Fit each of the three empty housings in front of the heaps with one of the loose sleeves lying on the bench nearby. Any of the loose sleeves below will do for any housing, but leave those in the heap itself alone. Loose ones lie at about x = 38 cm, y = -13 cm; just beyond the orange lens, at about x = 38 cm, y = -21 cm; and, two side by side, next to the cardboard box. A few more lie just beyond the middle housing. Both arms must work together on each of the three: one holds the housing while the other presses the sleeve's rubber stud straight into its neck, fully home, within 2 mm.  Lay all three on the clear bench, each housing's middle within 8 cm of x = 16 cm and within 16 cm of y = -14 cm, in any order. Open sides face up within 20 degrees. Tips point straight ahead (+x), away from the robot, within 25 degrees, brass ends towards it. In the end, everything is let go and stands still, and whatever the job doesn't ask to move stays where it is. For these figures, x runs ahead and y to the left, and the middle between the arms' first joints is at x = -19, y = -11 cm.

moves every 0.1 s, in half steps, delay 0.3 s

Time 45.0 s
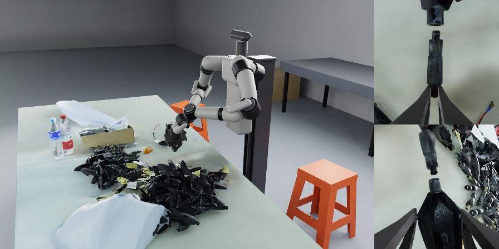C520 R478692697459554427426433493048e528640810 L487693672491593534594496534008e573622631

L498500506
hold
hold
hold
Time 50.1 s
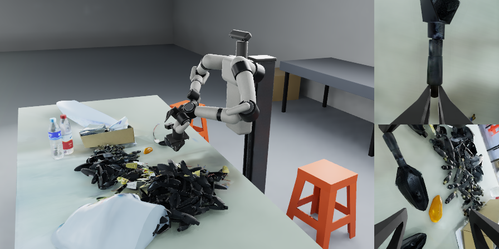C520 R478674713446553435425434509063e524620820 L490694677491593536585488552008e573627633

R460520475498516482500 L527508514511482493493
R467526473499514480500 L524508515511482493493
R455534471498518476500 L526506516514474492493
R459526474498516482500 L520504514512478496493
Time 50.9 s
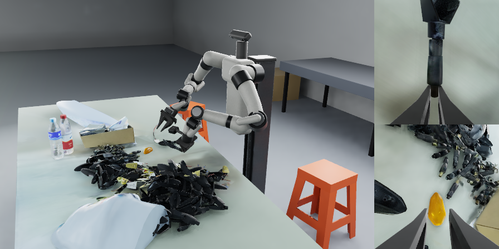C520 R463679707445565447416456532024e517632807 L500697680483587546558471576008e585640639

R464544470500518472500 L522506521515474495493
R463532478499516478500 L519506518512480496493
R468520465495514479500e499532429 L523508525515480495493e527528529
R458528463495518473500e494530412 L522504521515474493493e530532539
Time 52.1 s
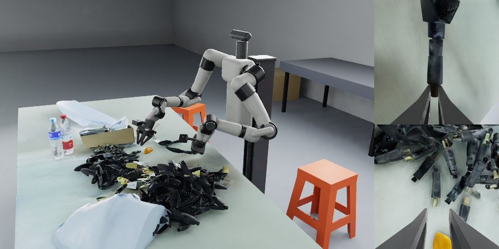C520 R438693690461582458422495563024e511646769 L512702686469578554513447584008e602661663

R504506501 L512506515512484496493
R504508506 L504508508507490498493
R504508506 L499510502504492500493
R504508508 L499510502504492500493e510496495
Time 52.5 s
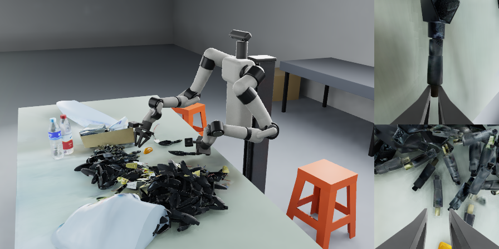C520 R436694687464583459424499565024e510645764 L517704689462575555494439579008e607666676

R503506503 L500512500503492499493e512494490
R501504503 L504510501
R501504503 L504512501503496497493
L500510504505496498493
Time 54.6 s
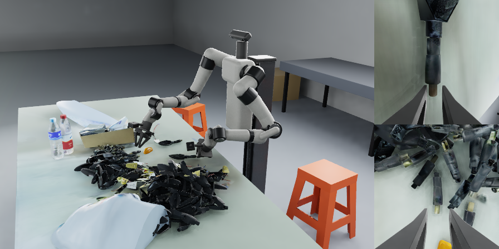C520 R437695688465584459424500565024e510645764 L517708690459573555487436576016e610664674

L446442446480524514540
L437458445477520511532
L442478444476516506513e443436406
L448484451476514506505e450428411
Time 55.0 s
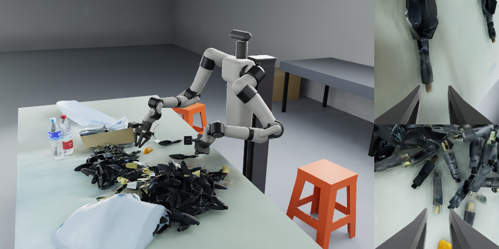C520 R437695688465584459424500565024e510645764 L512697684459571558502437578039e608658661

L448484444474514505500
L440482443474514507500
L447486453478512507500
L446488450472510507500e451448465
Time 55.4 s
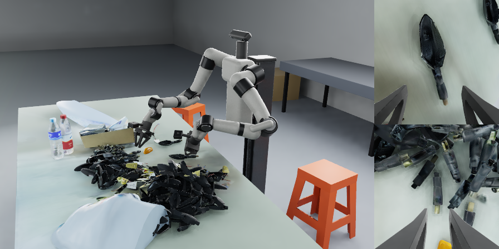C520 R437695688465584459424500565024e510645764 L500692673463578551517452586061e595646643

L444496449466510506500e447448472
L441498446461510507500
L439496447463510508500
L441498457465510508500
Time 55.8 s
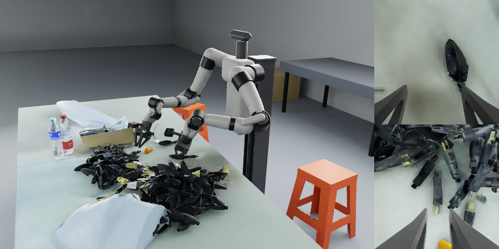C520 R437695688465584459424500565024e510645764 L491692666465584542525465590061e586638637

L448498468469510508500
L462496477479506505500
L466494481483504504500
L470498483483504504500
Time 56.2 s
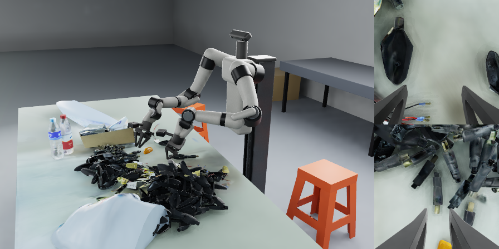C520 R437695688465584459424500565024e510645764 L480693655463591519533493594061e575631634

L475500486486504503500
L478498490490504505500
L480498490492504504500
L487498495493502502500
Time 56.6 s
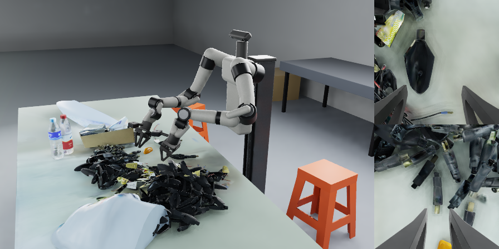C520 R437695688465584459424500565024e510645764 L476694651462592511535504594061e571629635

L486498497493502502500
L486498497493502502500
L488498493493502502500
L488498493492502504500
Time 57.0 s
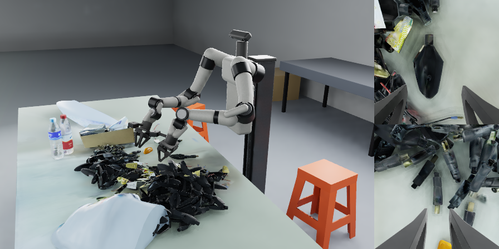C520 R437695688465584459424500565024e510645764 L473694649461592507537509592061e569628635

L489498496
L492498499
L494498500
L495498502
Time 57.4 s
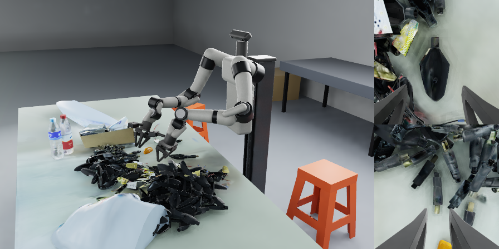C520 R437695688465584459424500565024e510645764 L472694648461592503538513592061e567628635

L495498502
L497498503
L495498502
hold
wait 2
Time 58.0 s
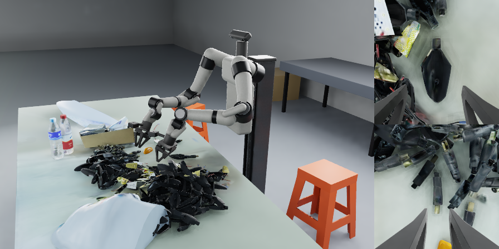C520 R437695688465584459424500565024e510645764 L471694648460592503538514591061e567628635

hold
R496510494 L495510502
R492518488 L489520502
R484532479 L482534508
R483532472 L478536509
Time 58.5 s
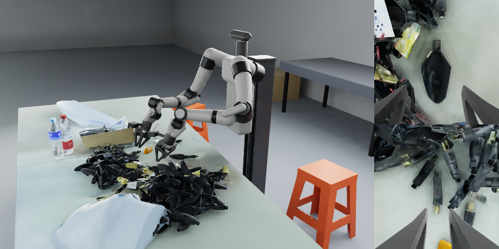C520 R437695688465585460424500565024e509645763 L470694648460592502538514591061e566628636

R486526475 L481528510502498501500
R492520482 L486522508
R492520486 L490522505
R495520490 L494520498
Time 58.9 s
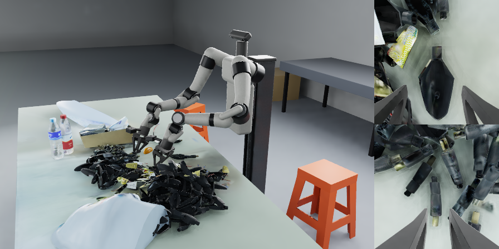C520 R434702685465585460425500566024e509643759 L467700648461592502538514592061e563630639

R498516493 L498520499
R498510495 L501518503
R498510495 L501516503
R497510497 L501514503
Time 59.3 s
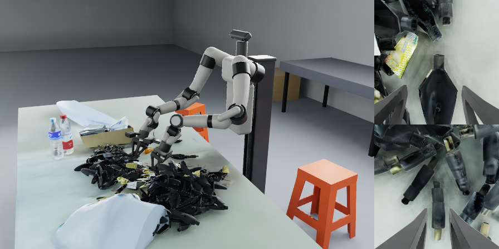C520 R433706683465585460425500566024e508642756 L465703648459591501537515592061e561632640

R497508497 L501512503
R496508499 L501514503
R496504499 L501512503
R498502499 L503508503
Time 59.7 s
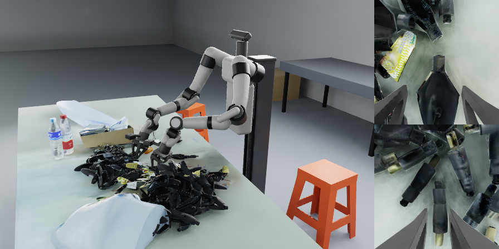C520 R433709683465585460425500566024e508642755 L465706648459591502537515592061e561633641

R498502499 L501506503
R498502499499502502476 L501506503500500500460
R498502499499502502476 L503504503501500498460
R496500499499500502485 L503504503501500498460
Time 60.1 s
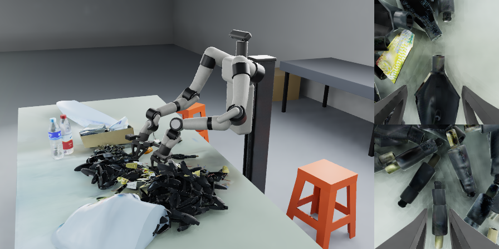C520 R433710683465585460424500566024e508642754 L465707648459591502537515592061e561633642

R496498499499500502485 L502504501500500500460
R497500501499500502485 L502502501500500500460
L504504501501500498460
L502502501
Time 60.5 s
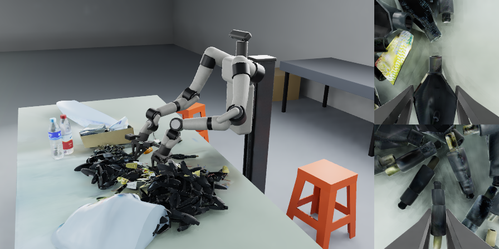C520 R432709683465584460425500566016e508642754 L464707648459591502537515592046e561633642

hold
hold
hold
hold
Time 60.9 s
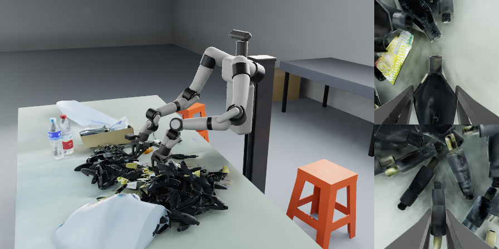C520 R432709682464584459425500566016e508642754 L464707648460591502537514592046e561633642

R499488497 L502490501
R501476498 L502478501
R505460504501498498490 L502456505497502501490
R510452512501494498490 L501438509496506505490
R525460531501484498490 L502442524491514512490
R537474544501474498490 L508456535486522516490
R545492562501468496490 L515474551483526517490
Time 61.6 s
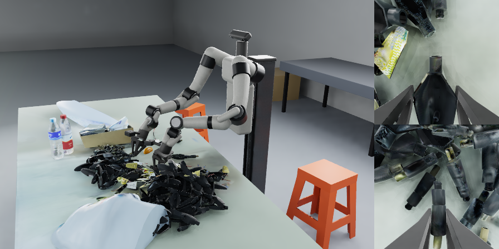C520 R432703682464584458424500565016e508642757 L466704650461592503538513591046e562632641

R549498569501468496490 L516482553484526520490
R531500550503480497490 L508484529489516513490
R533498544501478498490 L508482529489518513490
R548494543499468497490 L506476541485524518490
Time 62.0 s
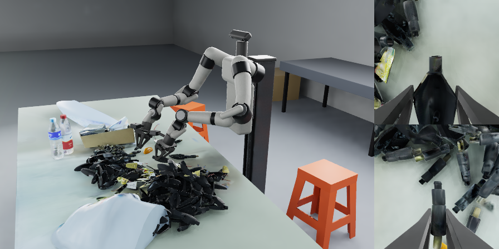C520 R440696691474583450412501547016e507640774 L469697661452588502552527581046e566629637

R534496540499476497490 L506478536490518515490
R530500552503478497490 L504478536490518515490
R544488548499470497490 L503472537484522520490
R534488536499476497490 L507480539489518513490
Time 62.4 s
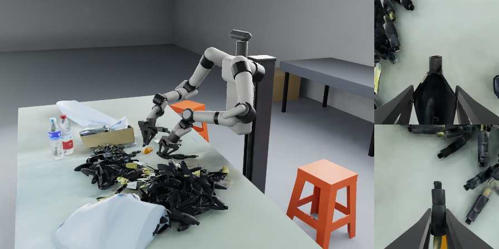C520 R447695698483583447406502534016e508637787 L472697669447585504560534572046e569629636

R528496551503480499490 L503476537490518515490
R544492548499470497490e515466557 L502472541484524520490
R535494539501476498490e514476544 L503476537490518515490
R527500548503480499490 L503476537493516514490
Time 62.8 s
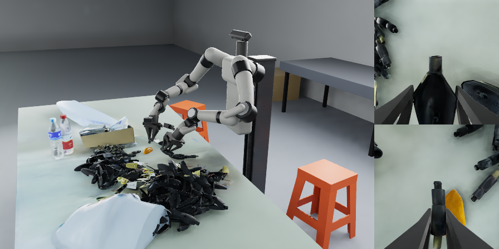C520 R453694706493583444402503518016e509630798 L475695677441581505566544560046e570627636

R537496544499476497490 L497470535489520519490
R533494542501476498490 L505476544490520515490
R525500535503480499490 L499478532491516514490
R529500519501482498490 L494476528493514514490
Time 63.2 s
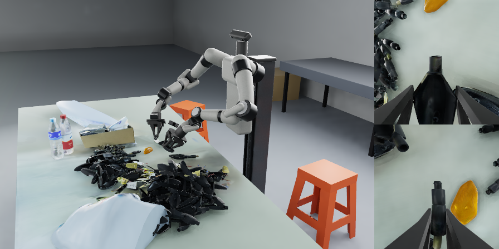C520 R460691713504582442400504499016e511624806 L476693685435576508569555546046e570626636

R526498512501484498490 L490476526495512513490
R520500510501488498490 L492482522496510511490
R515502512501490498490 L491482518497508509490
R512500507501492498490 L491482514497506507490
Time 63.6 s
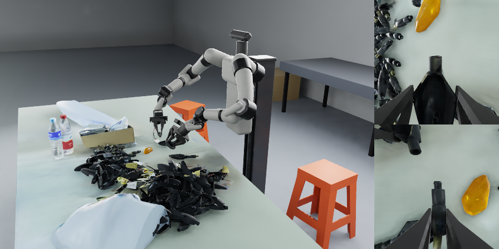C520 R465690718511581443401504486016e512619811 L479692692432572511571562535046e569624636

R512500502501494498490 L489484511497504507490
R511502498501492498490 L489486511497504507490
R510502497501492498490 L490488509497504507490
R510502497501494498490 L489488507497504507490
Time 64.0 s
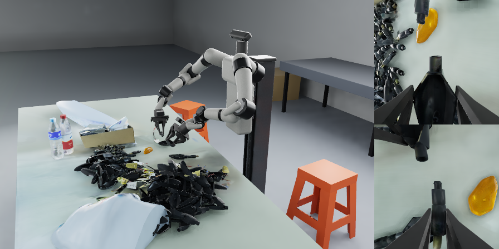C520 R467690720515581444402504480016e513618812 L479690696430570514570565530046e568624636

R508502496501494498490 L488486508497506507490
R505502498 L490488505498504506490
L489488500
R500504504 L490490498
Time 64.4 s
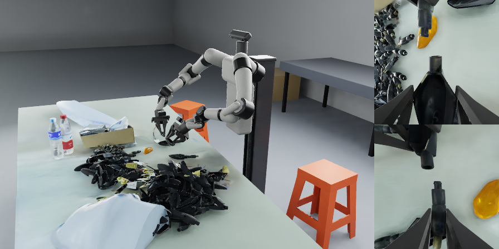C520 R469690719518581444403505476016e513618812 L478690699429569515570567526046e567624637

R500504504 L492490499
R501504503 L493490497
L493490497
L494492498
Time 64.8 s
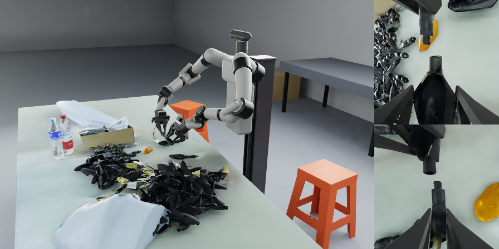C520 R469690719519581445403505475016e513618812 L478690699428568516570567525046e566624637

L498494499
L498496499
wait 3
R503502497498500499490
R507504494494500498490
R507504494494500498490
R507504494494500498490
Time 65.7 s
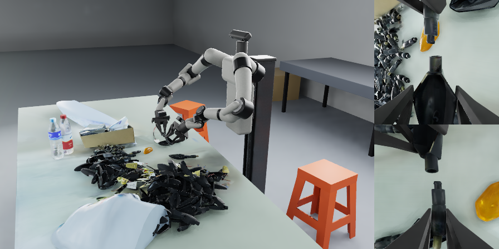C520 R470690719519581445403506475016e513618812 L477689699428568516569568525046e566624637

R507504492493500497490
R505504493493500497490
hold
hold
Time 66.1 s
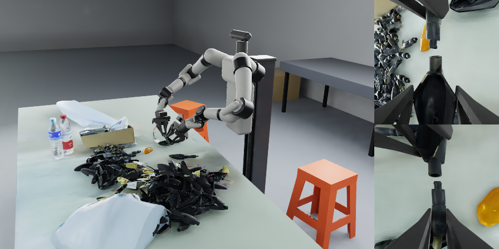C520 R471691718521579443404506473016e513619812 L477689699428568516569568525046e566624637

R499498497
R499496497
hold
hold
